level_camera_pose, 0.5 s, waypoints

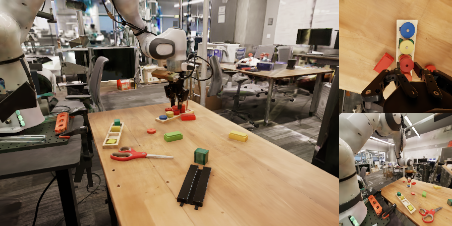R 31 334 1040, 0 100 0, -71 0 71, 35. Camera 389, 0 34 94, 100 0 0
R508584510500600500429500571035

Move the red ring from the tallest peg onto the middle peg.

R508584510500600500429500570024
